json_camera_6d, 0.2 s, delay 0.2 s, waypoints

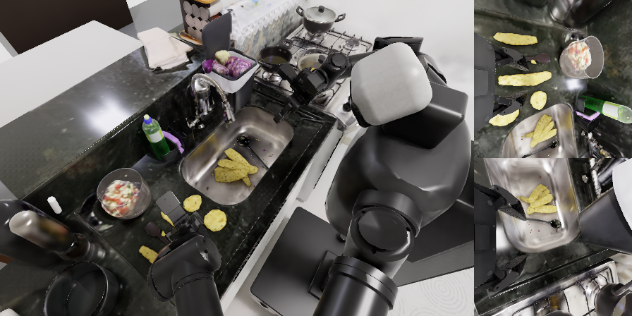R 202 -173 1054, -21 33 92, 76 -53 37, 92. L -183 215 793, -36 9 93, 75 -57 34, 54. Camera 822, -1 -58 -81
{"right": {"position": [0.202, -0.173, 1.054], "rotation": [-0.609, -0.781, 0.140, 0.764, -0.529, 0.369], "gripper": 0.092}, "left": {"position": [-0.183, 0.215, 0.793], "rotation": [-0.556, -0.820, -0.136, 0.751, -0.565, 0.341], "gripper": 0.054}}

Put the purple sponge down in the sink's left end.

{"right": {"position": [0.202, -0.173, 1.054], "rotation": [-0.609, -0.781, 0.139, 0.764, -0.529, 0.370], "gripper": 0.092}, "left": {"position": [-0.198, 0.194, 0.806], "rotation": [-0.557, -0.820, -0.133, 0.751, -0.566, 0.340], "gripper": 0.055}}
